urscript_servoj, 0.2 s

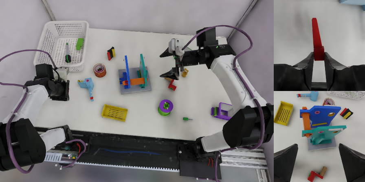R joints 12 87 80 -49 -64 -70, 310 -98 253, 5 93 -37, 97 5 25, 85. L joints 17 65 36 -39 5 16, 212 361 57, 42 1 -91, 1 -100 -1, 20. Camera -122 -14 829, 46 2 -89, 7 -100 1
servoj([0.2130, 1.5253, 1.3903, -0.8562, -1.1132, -1.2178]) # right
rq_move(2) # right
servoj([0.2902, 1.1373, 0.6363, -0.6737, 0.0900, 0.2746]) # left
rq_move(197) # left

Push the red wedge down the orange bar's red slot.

rq_move(0) # right
servoj([0.2891, 1.1229, 0.6523, -0.6831, 0.0946, 0.2720]) # left
rq_move(255) # left
